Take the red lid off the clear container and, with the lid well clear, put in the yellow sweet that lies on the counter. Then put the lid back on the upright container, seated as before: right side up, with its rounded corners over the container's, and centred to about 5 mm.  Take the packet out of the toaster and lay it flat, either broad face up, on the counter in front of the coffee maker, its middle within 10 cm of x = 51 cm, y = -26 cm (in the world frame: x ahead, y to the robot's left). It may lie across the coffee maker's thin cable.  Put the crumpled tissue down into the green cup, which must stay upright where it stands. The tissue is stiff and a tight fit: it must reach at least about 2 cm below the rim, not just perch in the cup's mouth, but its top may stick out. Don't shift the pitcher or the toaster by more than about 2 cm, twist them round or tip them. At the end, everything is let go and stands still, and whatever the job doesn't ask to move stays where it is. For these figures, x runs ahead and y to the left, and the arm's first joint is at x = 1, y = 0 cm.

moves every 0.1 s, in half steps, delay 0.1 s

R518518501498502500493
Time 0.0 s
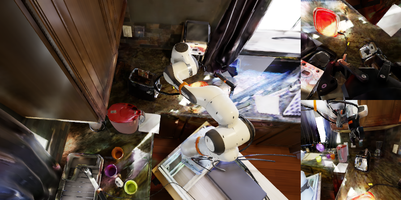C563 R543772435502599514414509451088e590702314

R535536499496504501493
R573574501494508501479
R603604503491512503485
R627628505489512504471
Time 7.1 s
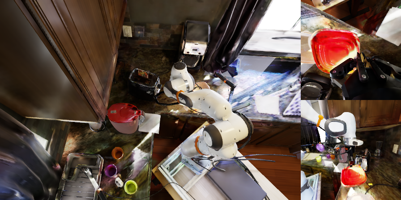C563 R543812420501600498406500466009e588701320

R467658489
R490672499
R497648504
R497620506
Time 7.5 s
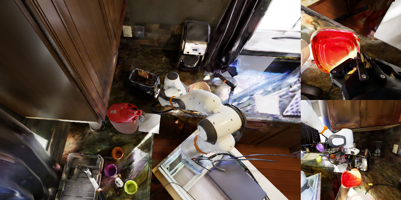C563 R536832416501600499406500466009e582701328

R497586508
R495560509
R495536507
R495520505
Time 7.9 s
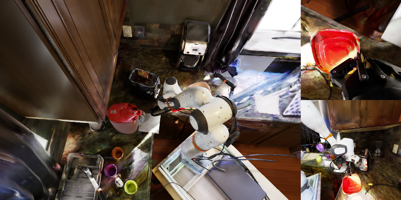C563 R537845417502600498406501467009e575701339

R495508505
R495504505504496503491
R495502505504496503516
R495502505504496503516
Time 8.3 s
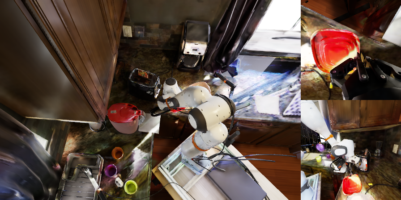C563 R536846417502600498406501467009e574701340

R497504504504498503515
R500504500502498502506
R500504498
R503504496
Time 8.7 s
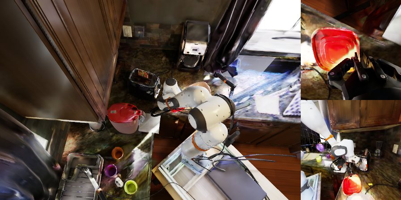C563 R536846418501600500406501467025e574701340

hold
hold
hold
hold
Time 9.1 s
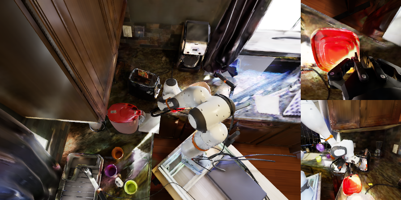C563 R536847417500600500406500466025e574701340

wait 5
R501476504
R501452506
R516420541500498500500
R531394575500494500500
R551404621498492500504
R562424651498490498500
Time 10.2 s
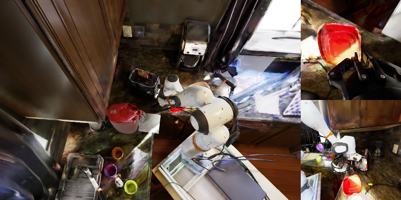C563 R537838423499600501406499465025e576701338

R568454668497490495507
R565478676495488495500
R548532649493490495500
R534578622491492495500
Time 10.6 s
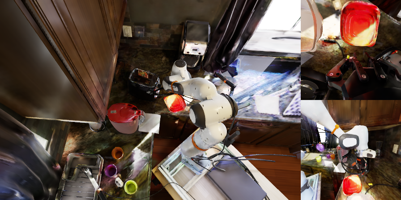C563 R548829446498600503408499461032e575702345

R517600575491496495500
R503602545493496495500
R496578528
R493554519
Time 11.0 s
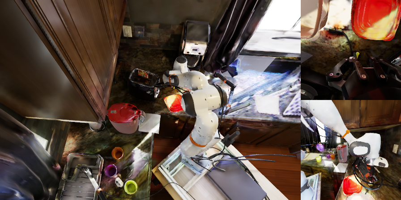C563 R552841456499600500409499459032e568707359

R490526515
R490508513
R490500511
R491496509
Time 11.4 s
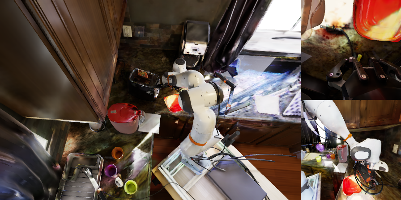C563 R552846457500600499409500458032e566710364

R491498509
R493500507
R495502503
hold
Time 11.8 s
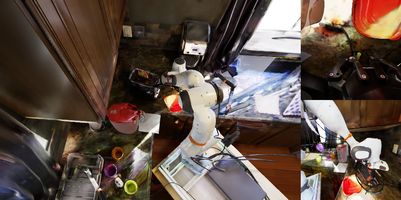C563 R551846458500600500409500458032e565710364

hold
hold
hold
hold
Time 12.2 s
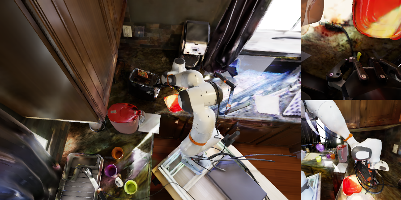C563 R551846458500600499409500458032e565710365

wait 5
R498504500
R496508501
R496508501
R496508501
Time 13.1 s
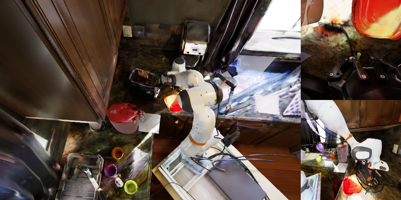C563 R551846458500600499409499458032e565710365

R497508504502502498468
R499506504502502498468
R499504504502502498471
R499504504502502498482
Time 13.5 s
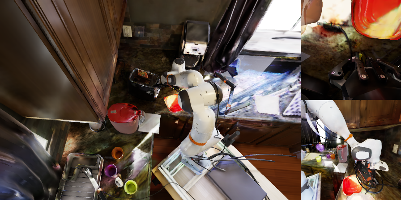C563 R550847458500600498409499458016e565710365

R499504504502502498487
R499504504502502498487
R499504504502500498487
R499504504
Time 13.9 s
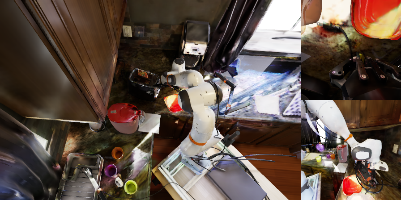C563 R550847458500600499409499458013e565710365

R499504504
R500504502
hold
R500478502
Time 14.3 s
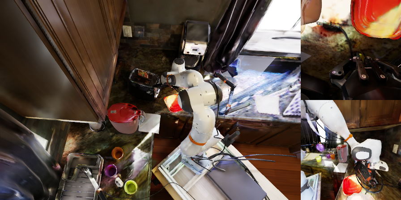C563 R550847458500600499409500458013e565710365

R500454500
R506400499
R511350494
R552322475496506497490
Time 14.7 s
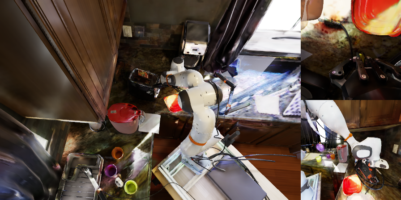C563 R549843460501600501409502458013e566709363

R587314458495512495490
R637356438496520489490
R669400424494524483490
R687444415493526481490
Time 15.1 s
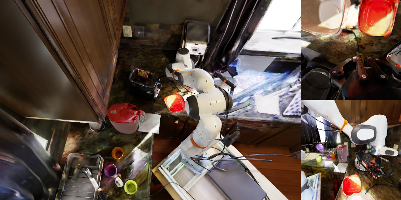C563 R561820460506600501407506463013e573704352

R690470409493528481490
R669486414492526483490
R647494421494524483490
R601506434493516491490
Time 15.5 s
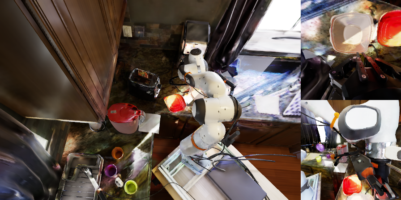C563 R589816452517598498404517476013e580702344

R563514447495510495490
R530510460
R515504470
R508496477
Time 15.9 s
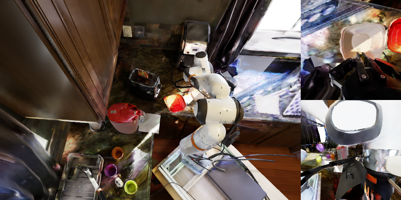C563 R599819447521598495404520481013e581702343

R507494479
R507492481
R507492481
R507492481
R507492483
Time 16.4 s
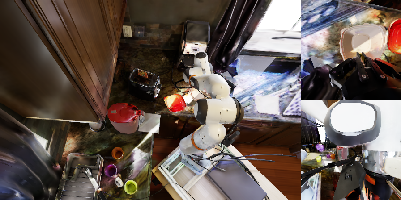C563 R599819447521598495404520481013e582702342

R502492486
R499494492
R499498496
hold
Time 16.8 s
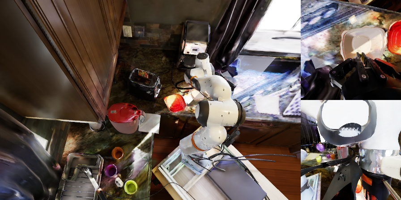C563 R600818445520598496404519482013e583701340

hold
hold
hold
hold
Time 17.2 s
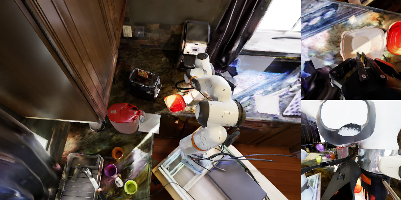C563 R600818444520598495404519482013e583701339

R501500504
R501500504
R501500504
R506516499
R511532492
R518568485
R525598480
R525610483
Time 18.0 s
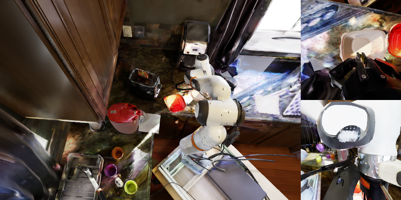C563 R601823443521598493404519481013e582702341

R526608490
R519584497
R514564502
R507538505
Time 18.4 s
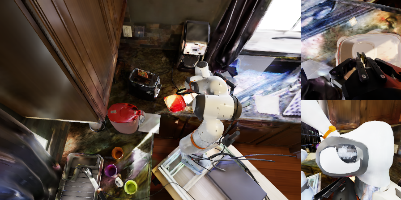C563 R604837440521597493404520481013e581703348

R505520505506498503490
R503508505506500503514
R501502504505500505512
R501502504505500505512
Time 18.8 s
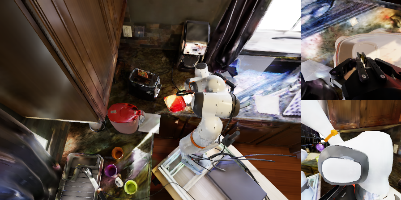C563 R605840440522597493404520480017e580704351

R499502504505500505500
hold
R496502497
R494502497
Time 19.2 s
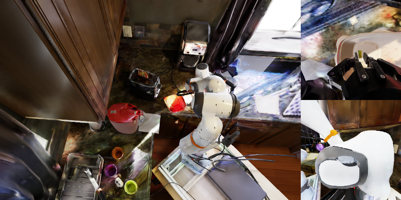C563 R605840441521598494404520480025e580704351

R494500497
R496498499
R496496499
R498496500
